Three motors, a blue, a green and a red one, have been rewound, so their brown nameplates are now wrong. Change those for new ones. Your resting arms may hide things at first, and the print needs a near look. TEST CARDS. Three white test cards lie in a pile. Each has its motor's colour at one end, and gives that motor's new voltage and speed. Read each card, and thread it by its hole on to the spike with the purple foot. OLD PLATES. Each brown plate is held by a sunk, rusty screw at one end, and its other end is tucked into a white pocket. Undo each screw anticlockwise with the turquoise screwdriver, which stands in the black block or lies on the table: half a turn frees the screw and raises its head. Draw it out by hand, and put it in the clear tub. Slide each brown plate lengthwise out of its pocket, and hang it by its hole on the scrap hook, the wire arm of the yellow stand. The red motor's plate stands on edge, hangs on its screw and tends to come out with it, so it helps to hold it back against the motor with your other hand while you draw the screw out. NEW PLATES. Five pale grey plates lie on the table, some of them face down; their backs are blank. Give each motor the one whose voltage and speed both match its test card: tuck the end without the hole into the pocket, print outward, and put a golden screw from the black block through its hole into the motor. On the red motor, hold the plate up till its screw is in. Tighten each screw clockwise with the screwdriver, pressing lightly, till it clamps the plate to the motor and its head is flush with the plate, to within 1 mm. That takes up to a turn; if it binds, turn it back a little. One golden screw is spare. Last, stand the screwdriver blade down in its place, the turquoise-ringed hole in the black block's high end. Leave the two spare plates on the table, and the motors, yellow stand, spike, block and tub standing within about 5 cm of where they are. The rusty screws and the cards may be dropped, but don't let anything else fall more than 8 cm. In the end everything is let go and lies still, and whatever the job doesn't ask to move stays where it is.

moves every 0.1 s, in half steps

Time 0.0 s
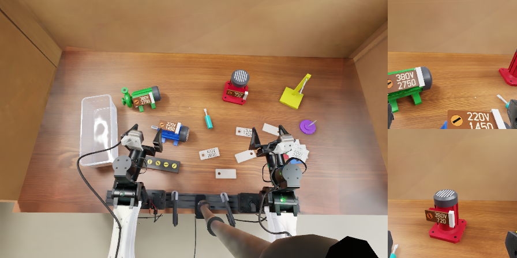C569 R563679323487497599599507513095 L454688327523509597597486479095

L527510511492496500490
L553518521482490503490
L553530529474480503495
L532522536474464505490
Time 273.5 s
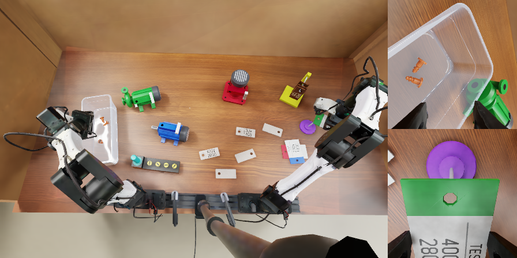C569 R638710340500600500551500586063 L391701342495572569534437569037

R502522504
R502526502
R498526498
R496524494
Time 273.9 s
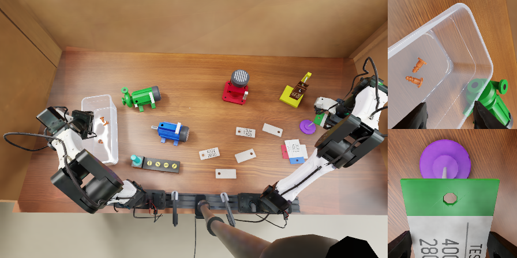C569 R639710341501600502551498586063 L391701342495572569534437569037

R494522492
R494522492
R494516494
R498508498
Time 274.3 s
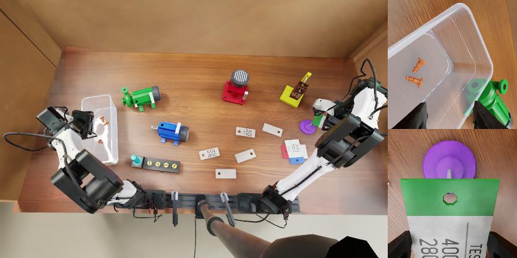C569 R638713340500600500551500586063 L391701342495572569534437569037

hold
hold
hold
hold
R498504500
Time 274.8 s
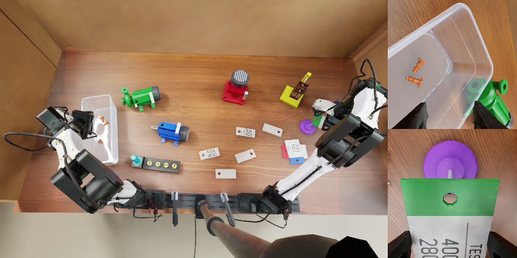C569 R638713340500600500550500587063 L391701342495572569534437569037

R498506500498498498500
R498506500
hold
R498506500
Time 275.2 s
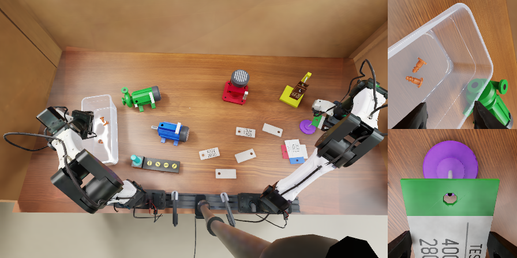C569 R638714340500600500550500587063 L391701342495572569534437569037

R498508500
R498510500
R498510500
R498510500
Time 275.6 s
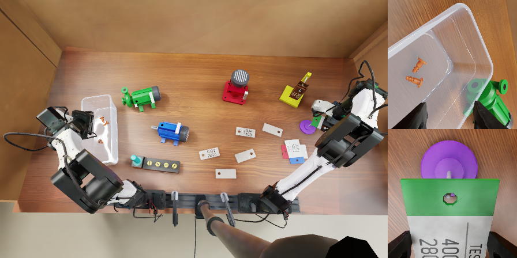C569 R638715340500600500550500587063 L391701342495572569534437569037

R496512498
R496508498
R498504498
hold
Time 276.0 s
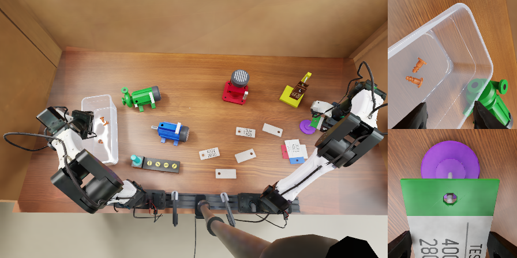C569 R638716340500600500550500587063 L391701342495572569534437569037

hold
R498516500
R498528500
R494536496
R494534494
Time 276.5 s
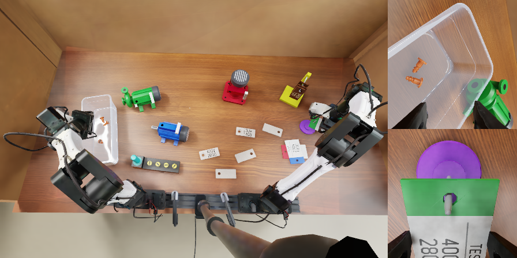C569 R638721340500600500550500587063 L391701342495572569534437569037

R494526496
R496516498
R498512498
R498514498
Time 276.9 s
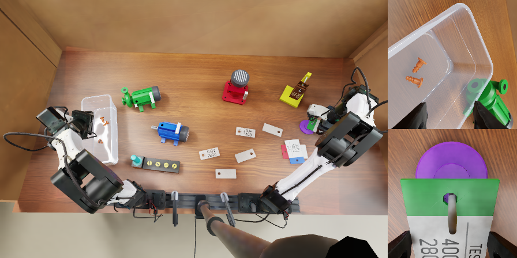C569 R638724340500600500550500587063 L391701342495572569534437569037

R498518498
R496520498
R496516496
R498510498
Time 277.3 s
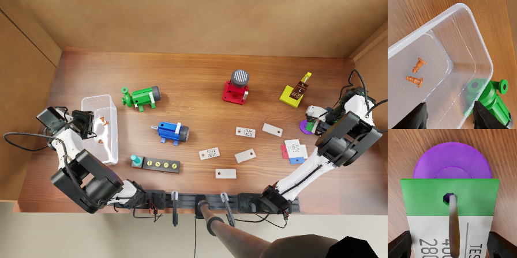C569 R638727340500600500550500587063 L391701342495572569534437569037

R498504498
hold
hold
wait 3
R498500498500502500517
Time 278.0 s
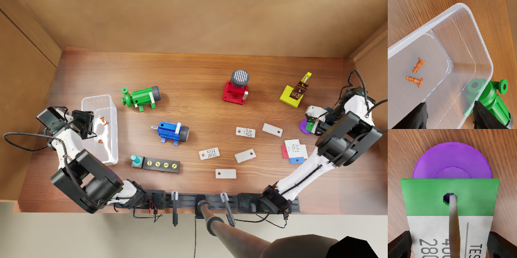C569 R638727340500600500550500587067 L391701342495572569534437569037

R498500498500502500517
R500500500500500500510
R502496504
R502496504
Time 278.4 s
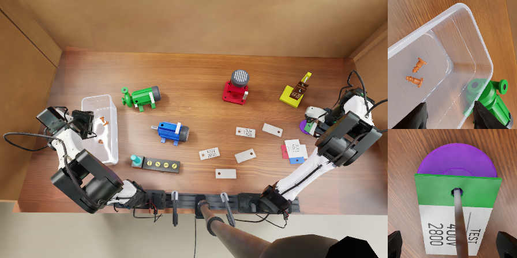C569 R637727339499600499550501587079 L391701342495572569534437569037

R502496504
R500468502
R498440502
R498428506502514498500
R503422514508526494500
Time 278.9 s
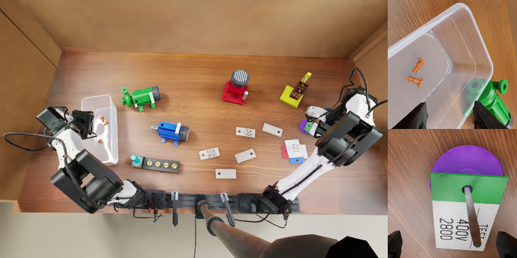C569 R636724337496600496552506585079 L391701342495572569534437569037

R501436516510538492500
R497448516510546490500
R493456512510552490500
R486464503508554492500
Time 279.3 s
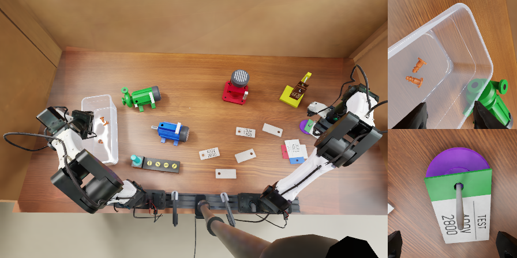C569 R635721338497600497569504573079 L391701342495572569534437569037

R475472487506556494500
R469476477506556496500
R454478462506556496500
R446478453506554494500
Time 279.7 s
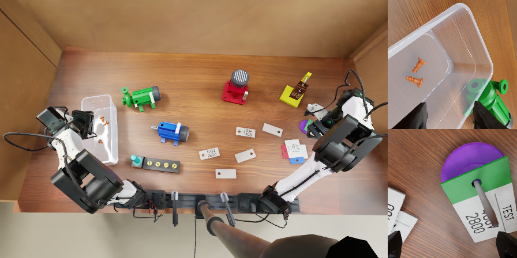C569 R629722333498600497585503552079 L391701342495572569534437569037

R460474466506540496500
R460476466506538496500
R456482458506538496500
R452484454504536496500
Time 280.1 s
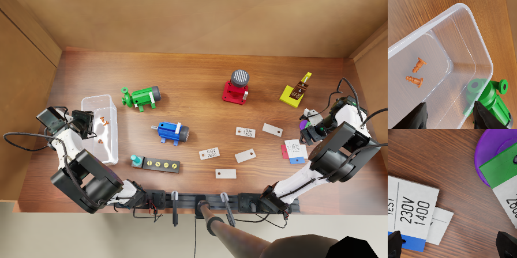C569 R621721325498600497594503535079 L391701342495572569534437569037

R454482458506536496500
R456484462506534496500
R458486462506532496500
R467486472506526496500
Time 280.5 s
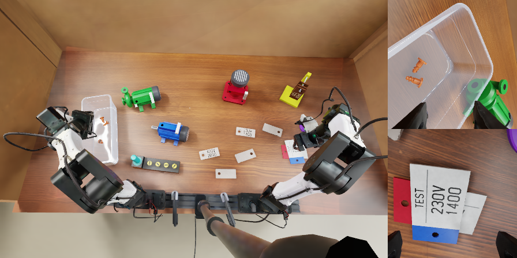C569 R614721318498600497598503522079 L391701342495572569534437569037

R479496483506520496500
R488506493506514496500
R492510496504510498500
R492508496504506498500
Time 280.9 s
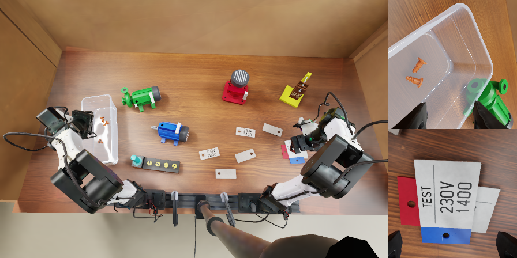C569 R612724315499600498599502513079 L391701342495572569534437569037

R494506498504504498500
R492506496
R494506498504504498500
R494508498504504498500
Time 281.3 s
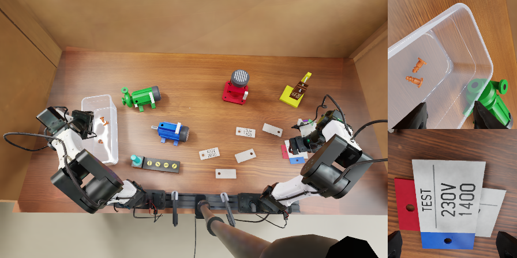C569 R611726314499600498599501512079 L391701342495572569534437569037

R494502500
R494498500
R496494502
R496494502
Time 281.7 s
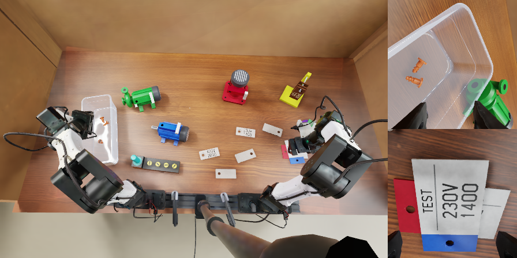C569 R611727314499600498599501511079 L391701342495572569534437569037

R498494502
R498494502
R498492504
R500492504
R500492504
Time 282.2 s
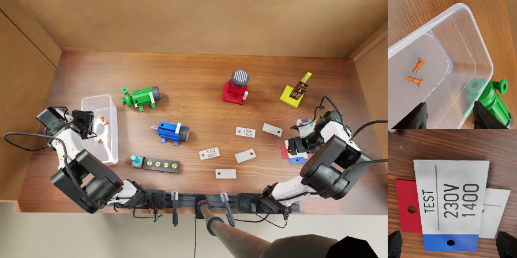C569 R610726314500600499599500511079 L391701342495572569534437569037

R500496502
hold
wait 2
R500512500
R500522500
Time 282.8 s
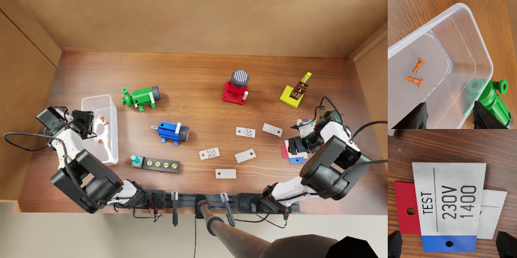C569 R611727315501600501599499511079 L391701342495572569534437569037

R498522496
R496524494
R496526494
R498530494494500504500
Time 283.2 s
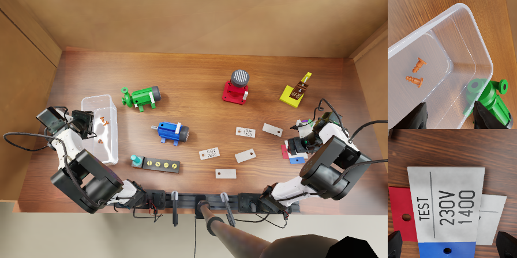C569 R611728315502600502599498511079 L391701342495572569534437569037

R496530492494500504500
R496528492494500504500
R494526492494500504500
R496526492494500504500
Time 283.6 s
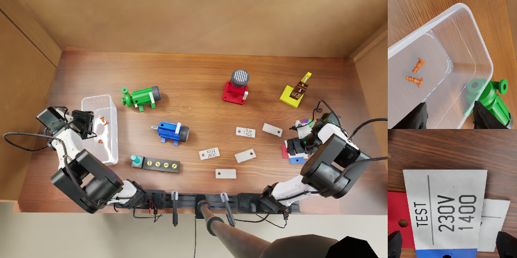C569 R611731315502600502599498511079 L391701342495572569534437569037

R494526490494500506500
R494522492494500506500
R496518492494500504500
R496516492494500504500
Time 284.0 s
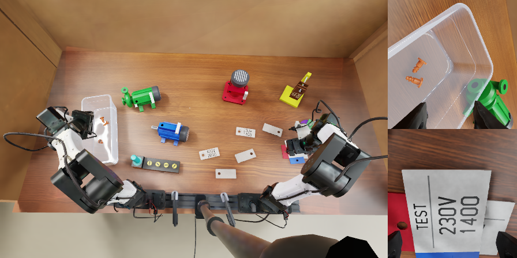C569 R611731315502600502599498511079 L391701342495572569534437569037

R496516492494500504500
R496516492494500504500
R498512494
R500506496498500502495
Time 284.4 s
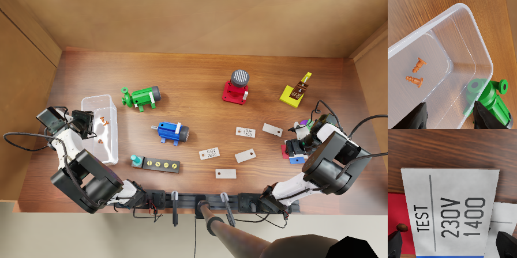C569 R610733314500600500599500511079 L391701342495572569534437569037

R500504498500500500495
R500502500500500500492
R500502498500500500492
R502500500500500500492
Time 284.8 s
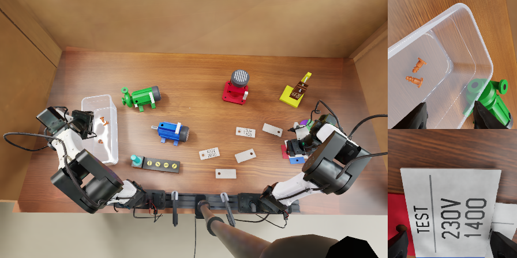C569 R610734314500600500599500511068 L391701342495572569534437569037

R502500500500500500492
R502500500500500500492
R500500500500500500492
R500500500500500500493
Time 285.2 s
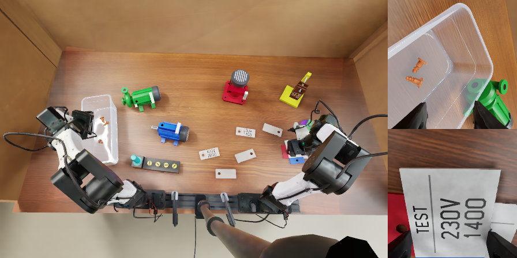C569 R610734314500600500599500511063 L391701342495572569534437569037

R500500500500500500495
R502500500500500500506
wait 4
R498486500
R498474498498500502500
